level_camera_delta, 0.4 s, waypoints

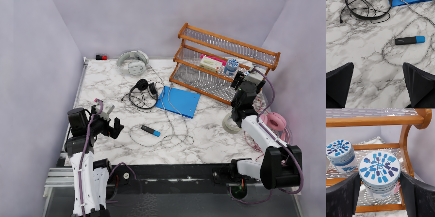R 405 709 561, 50 4 87, 87 -1 -50, 64. L -216 776 372, 48 49 73, 85 -4 -53, 87. Camera 956, 0 87 49, 100 -1 0

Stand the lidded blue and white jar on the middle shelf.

R527504549496499504460 L500500500500500500501
